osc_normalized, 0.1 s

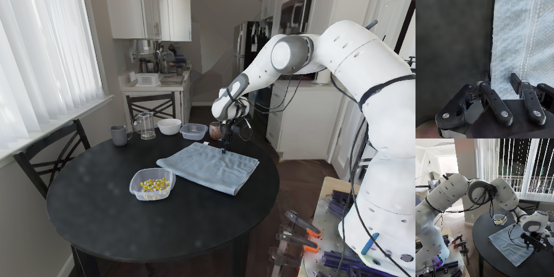R 628 -320 19, -1 -2 -100, -5 100 -2, 45. Camera 135 576 544, 52 -75 -41, -82 -57 1

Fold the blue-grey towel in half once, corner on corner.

[-0.004, 0.003, -0.002, 0.000, 0.000, 0.000, 0.89]
